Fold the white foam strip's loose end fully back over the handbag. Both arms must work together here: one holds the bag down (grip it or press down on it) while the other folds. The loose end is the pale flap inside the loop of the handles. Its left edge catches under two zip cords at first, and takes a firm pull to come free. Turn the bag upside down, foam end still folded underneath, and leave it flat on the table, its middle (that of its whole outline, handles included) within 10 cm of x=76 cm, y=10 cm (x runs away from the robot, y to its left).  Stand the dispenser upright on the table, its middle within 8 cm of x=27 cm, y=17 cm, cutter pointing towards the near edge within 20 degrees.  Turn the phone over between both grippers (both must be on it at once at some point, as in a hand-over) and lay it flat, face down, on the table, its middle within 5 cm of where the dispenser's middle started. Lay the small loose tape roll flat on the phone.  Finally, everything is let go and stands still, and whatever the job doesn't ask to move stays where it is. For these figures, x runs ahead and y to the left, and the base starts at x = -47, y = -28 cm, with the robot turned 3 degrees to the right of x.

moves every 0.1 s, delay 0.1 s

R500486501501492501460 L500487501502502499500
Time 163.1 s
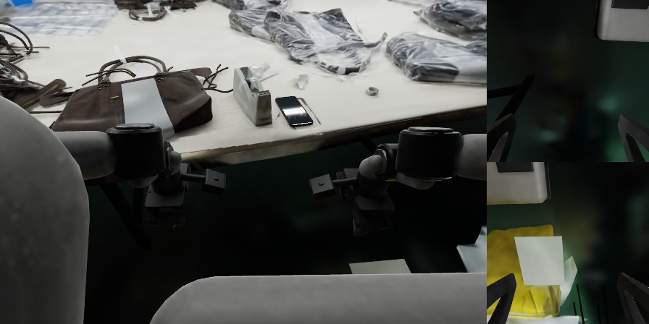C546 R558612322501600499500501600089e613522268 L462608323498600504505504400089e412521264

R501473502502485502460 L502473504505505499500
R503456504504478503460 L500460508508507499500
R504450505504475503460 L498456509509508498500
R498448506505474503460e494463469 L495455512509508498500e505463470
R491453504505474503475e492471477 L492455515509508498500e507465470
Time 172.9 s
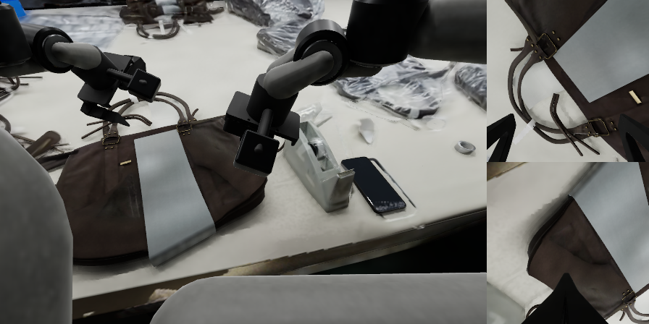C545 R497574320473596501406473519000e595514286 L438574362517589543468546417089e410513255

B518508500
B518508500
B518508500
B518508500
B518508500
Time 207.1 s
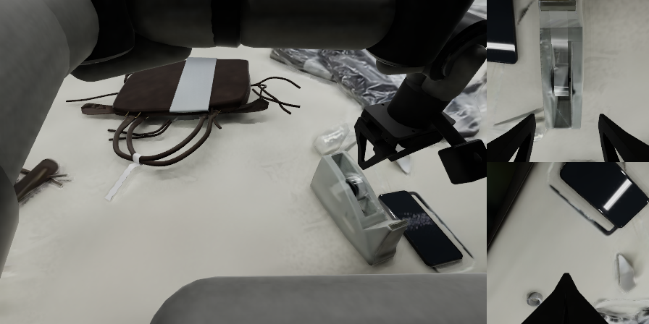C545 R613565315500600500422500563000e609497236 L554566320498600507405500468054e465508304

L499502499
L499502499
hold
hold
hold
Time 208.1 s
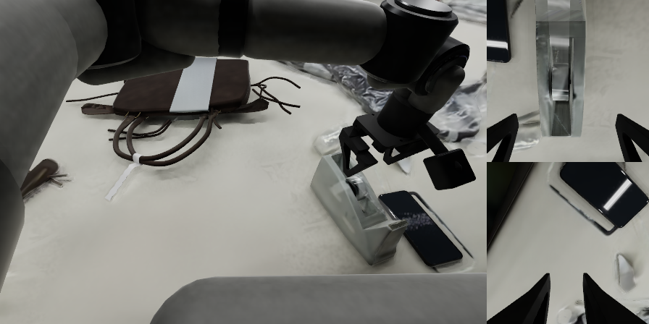C545 R613565315500600500422500563035e609497236 L554574323496600507406499465087e467510304

R500500500500500500540 L504538504e511507502
R500500500500500500534 L502535503
R500500500500500500517 L504531502
R500500500500500500506 L501534502
L502519501
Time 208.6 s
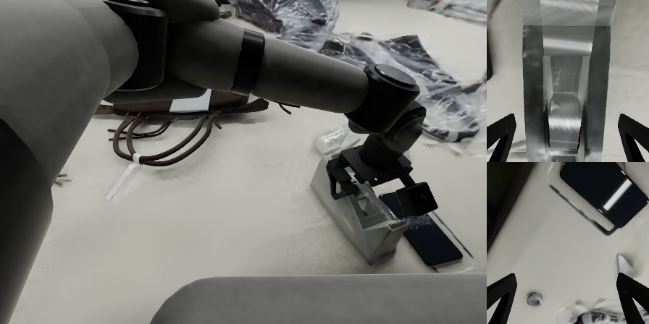C545 R613565315500600500422500563088e609497236 L554593325496600507407499464089e470515306

L503505500
L504498501
L504498501
L504498501
L504498501
L502498501
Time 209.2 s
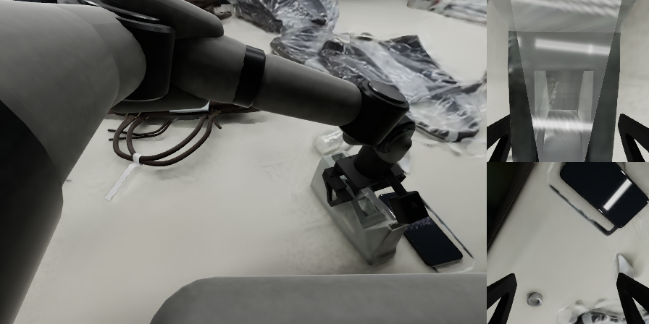C545 R613565315500600500422500563088e609497236 L554597325496600506407499464089e471518307

hold
hold
hold
hold
L500500500500500500460
L500500500500500500460
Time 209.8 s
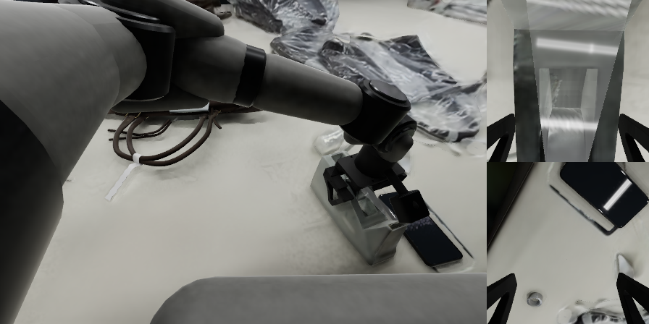C545 R613565315500600500422500563088e609497236 L555597325497600507407499464083e471518307

L500501500500500500460
L499501500500500500460
L499501500500500500460
L499501500500500500460
L500484499
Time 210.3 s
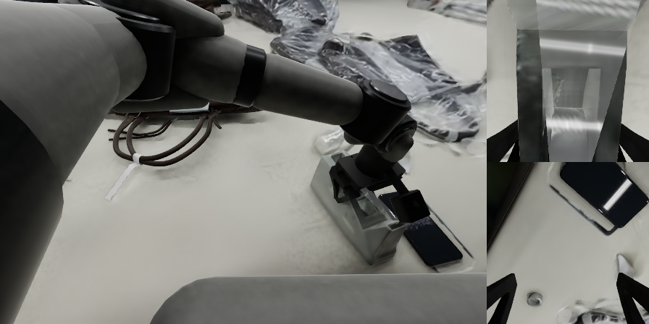C545 R613565315500600500422500563088e609497236 L555597325497600507407500464063e471517307

L500468499
L494453501501501500490
L486447506502502499490
L460466506501503500490
L442483505501504500490
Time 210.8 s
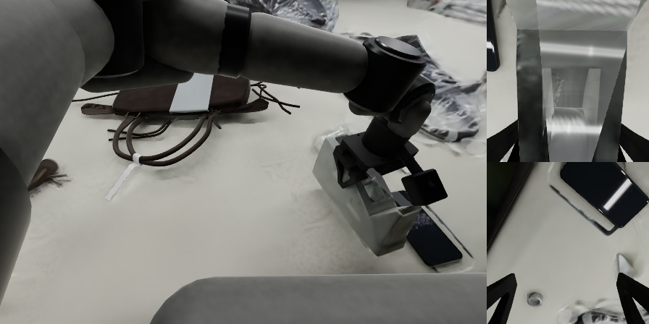C545 R613565315500600500422500563088e609497236 L551582324498600507406500467063e464510303

L431494507500503500490
L433493509501502499490
L436492509502503499490e449484462
L435493506502504499490
L435493503502503499490
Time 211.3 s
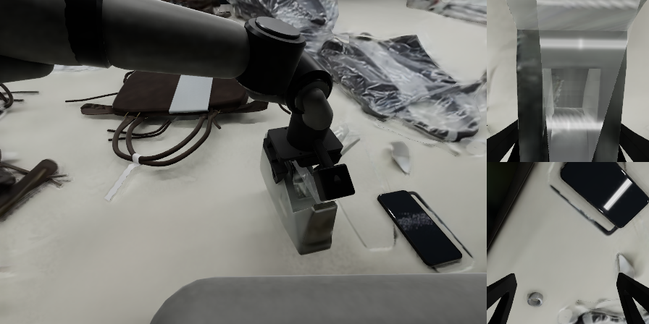C545 R613565315500600500422500563088e609497236 L519580323497600505403499474063e439504289

L435492502503503499490
R490512502500496500500 L435493499503503500490
R480525503500492500500 L435494496502503499490
R465540504499486500500 L435495493502503499490
R456547506499481501500 L435495491502502499490
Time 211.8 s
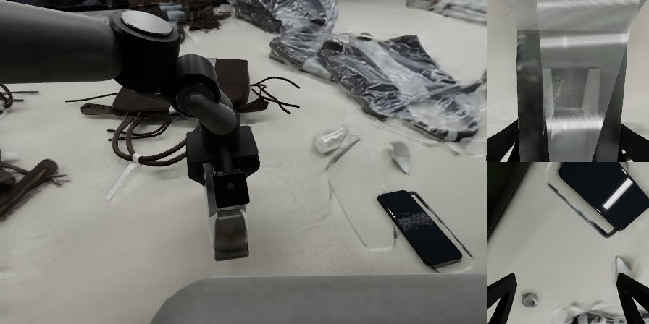C545 R610569316501600501418500558088e610498237 L487580320498600506402499482063e422500266

R457545506499477501500 L437495488502502500490
R460539505498474501500 L438496486502502500490
R466525504499472501500 L437497485502502500490
R470516501498472502500 L435497484
R476509502499473501500 L436496483501501499490
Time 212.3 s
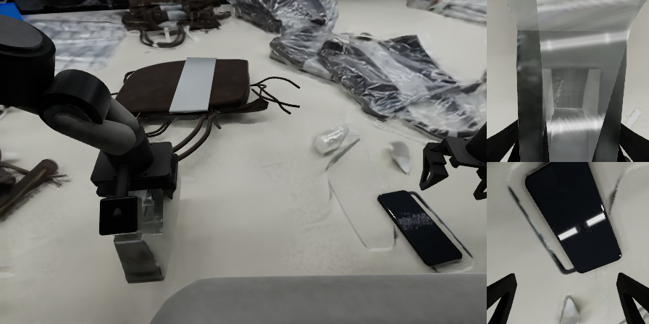C545 R593586318501600501402501520088e612502248 L457581312498600507401499488063e417499243

R477508504500473501500 L437496482501502499490
R478508501499477502500 L452508487
R481507500499481502500 L467520492
R488504499499490501500 L486528495
R492503498499496501500 L498527500
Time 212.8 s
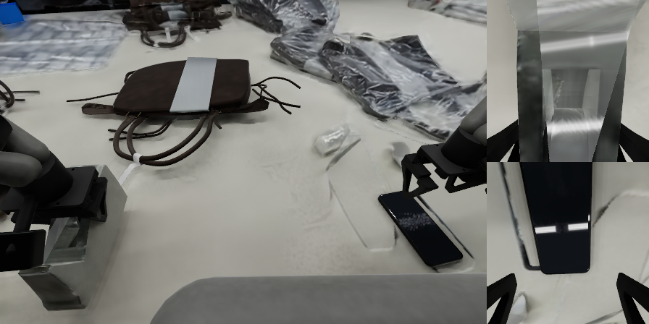C545 R586588320501600501401501483088e613505254 L432588304498600507401499489063e418499231

R496503498 L501520504
R497503498 L502514504
R497502498 L501505504
R497502499 L500499504
R497502499 L501496505
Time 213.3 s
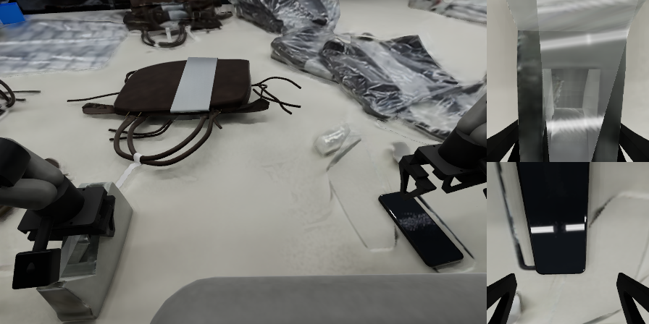C545 R585589319500600501402500482088e613505255 L432597303499600506401500489063e417501234

R497501499 L501497504
R498500500 L501496505
L500497505
L500497504
L500497503
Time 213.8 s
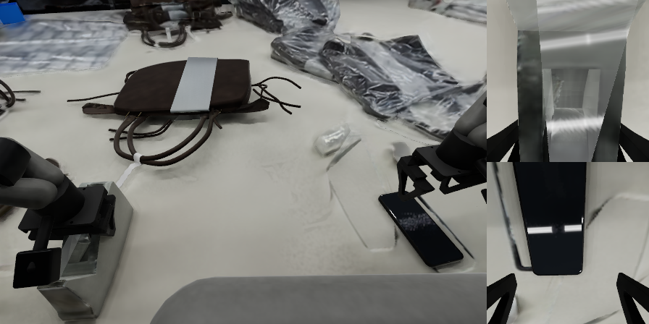C545 R585589319500600500402500481088e613506255 L433596304499600507401500489063e417501235

L499498502
L499498502
L499499501
hold
hold
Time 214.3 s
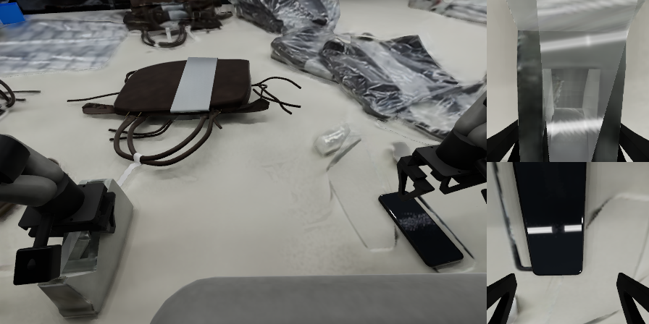C545 R585589319500600500402500481088e613506256 L433596304499600508401500489063e417500234

hold
R507514501 L500500499500501500527
R514528502500498500500 L500500499500501500527
R512538499 L500501499500500500525
R507538498 L500506495498500500507
R502530499 L500494494
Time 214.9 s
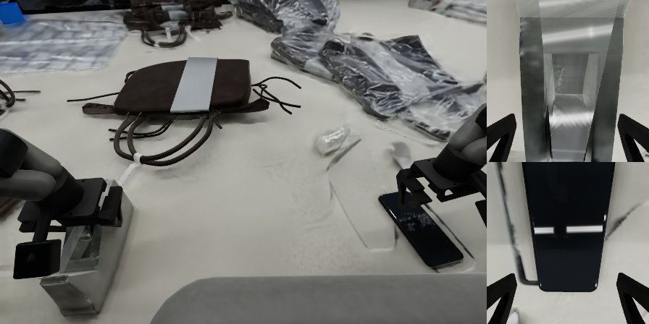C545 R589599320501600501402501479088e614509258 L433594306499600510401500490089e417500234

R499525499 L500480496
R500519498 L500464499
R501516498 L499456501
R501510498 L498463499
R501505499 L498472498
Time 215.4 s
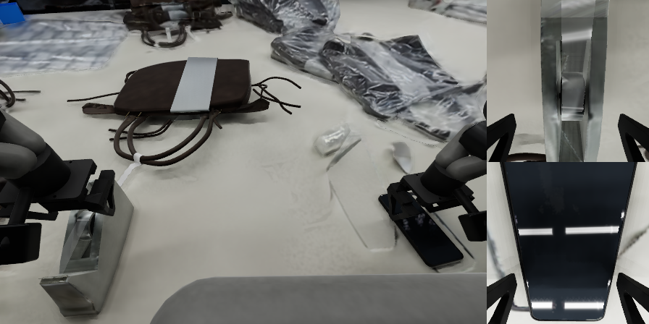C545 R589608320500600501402500478088e615513260 L434581305500600508400501491089e418499230

R501503499 L498486498
R501502499 L499495499
R501502499 L498501498
R501502499 L498501498
L498501498
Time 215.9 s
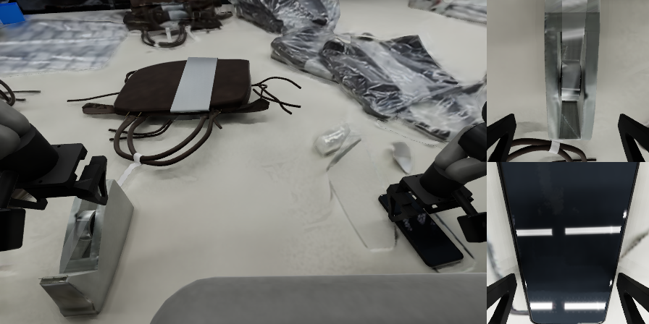C545 R589608320500600500402500479088e615513260 L433575305499600509400500491089e419498228

hold
hold
hold
hold
R500500500500500500471
R500500500500500500471
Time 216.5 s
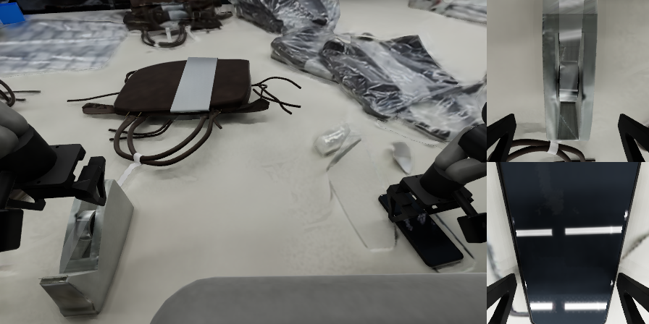C545 R589609320500600500402500479083e615513260 L433575305499600509400500491089e419498229

R500500500500500500482
R500500500500500500483
R500500500500500500483
R500485500 L513496503495496494500
R500470500 L525493506490491487500
R497454502499501501490 L537489512486488482500
R496447506499503501490 L545489512483487478500
